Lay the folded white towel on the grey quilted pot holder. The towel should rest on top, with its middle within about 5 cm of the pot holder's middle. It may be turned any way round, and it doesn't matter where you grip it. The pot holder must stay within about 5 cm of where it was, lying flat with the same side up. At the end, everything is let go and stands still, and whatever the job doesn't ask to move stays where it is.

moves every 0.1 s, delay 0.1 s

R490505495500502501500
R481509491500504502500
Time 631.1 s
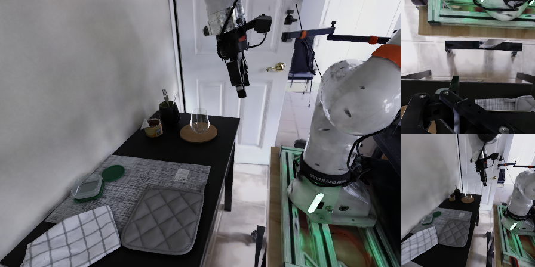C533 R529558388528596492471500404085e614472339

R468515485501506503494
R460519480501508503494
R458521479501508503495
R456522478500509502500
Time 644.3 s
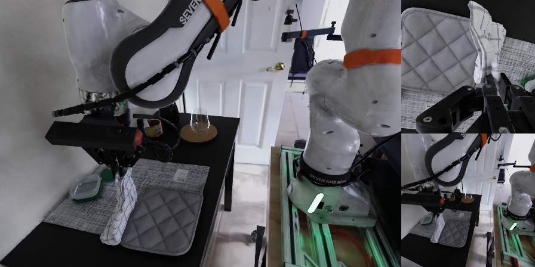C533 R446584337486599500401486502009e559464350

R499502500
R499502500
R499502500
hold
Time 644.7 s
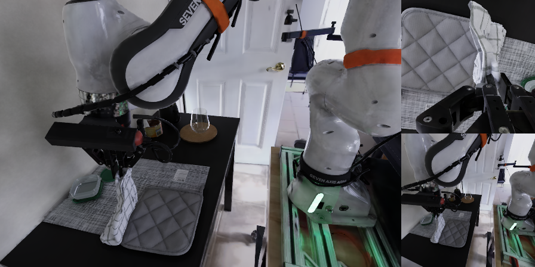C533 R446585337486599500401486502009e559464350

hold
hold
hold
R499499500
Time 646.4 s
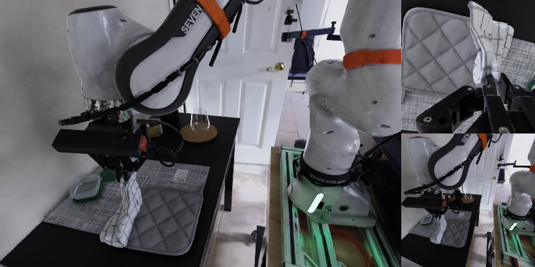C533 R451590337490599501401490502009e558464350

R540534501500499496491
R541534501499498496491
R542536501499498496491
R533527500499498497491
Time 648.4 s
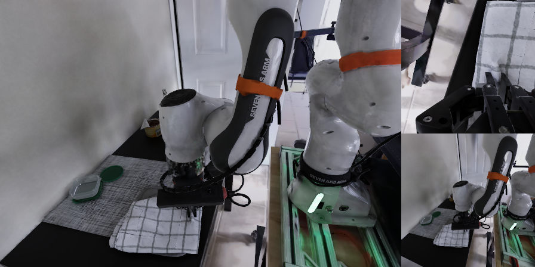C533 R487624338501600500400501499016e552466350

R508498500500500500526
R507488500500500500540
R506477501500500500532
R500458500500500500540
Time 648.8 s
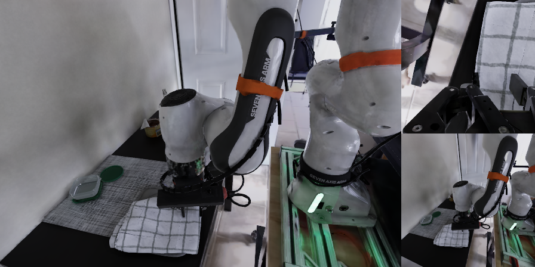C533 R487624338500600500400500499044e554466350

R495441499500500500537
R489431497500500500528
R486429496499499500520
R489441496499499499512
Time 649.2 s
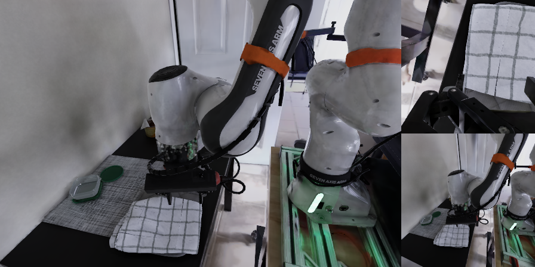C533 R482607338499600501400499500081e566463350

R493455495
R499475495
R504489496498499498500
R507497496498499497500
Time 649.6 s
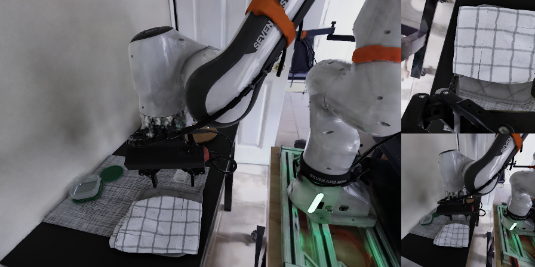C533 R478597338498600502400498500085e574462350

R509499496498499497500
R508499496498499497500
R508499496498499498500
R506498497
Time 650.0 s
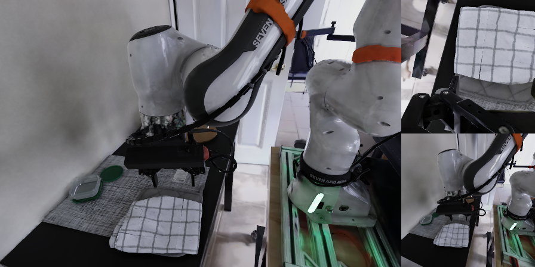C533 R479597337500600501400500500085e574462350

R504498498
R503498499
R502499500
hold
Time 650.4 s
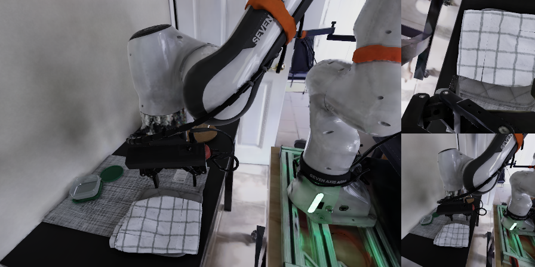C533 R479596337501600500400501499085e575462350

hold
R502501501
R502501501
hold
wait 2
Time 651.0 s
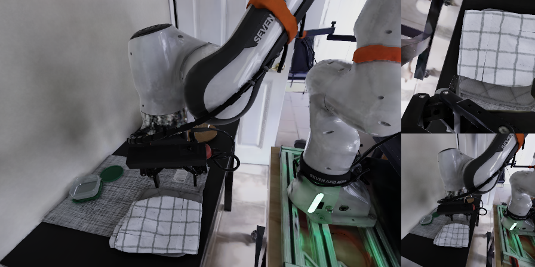C533 R480596337501600500400501499085e575462350

hold
hold
hold
hold
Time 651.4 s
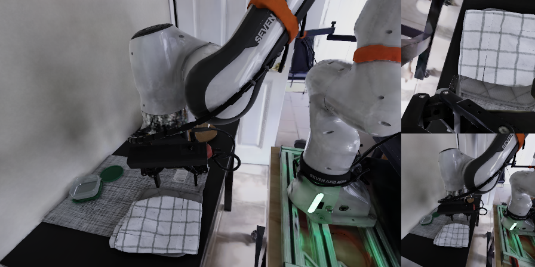C533 R480596337501600500400501499085e576462350

hold
hold
hold
hold
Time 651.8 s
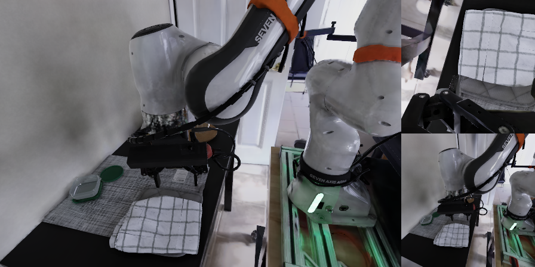C533 R480596337501600500400501499085e576462350

hold
hold
hold
hold
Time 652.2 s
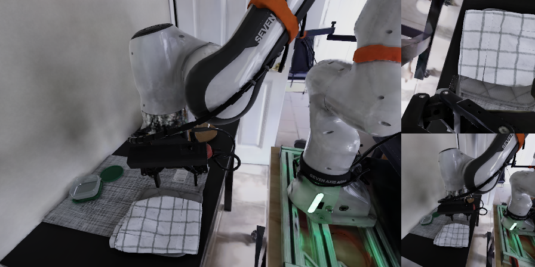C533 R480596337501600500400501499085e576462350

done
